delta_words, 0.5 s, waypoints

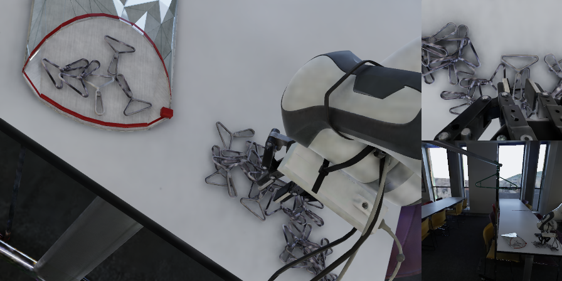R 458 665 382, 0 100 -2, -90 1 44, 25. Camera 696, 41 76 50, 88 -47 0

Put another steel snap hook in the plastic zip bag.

R left 4 down 11 tipaway 1 close 1
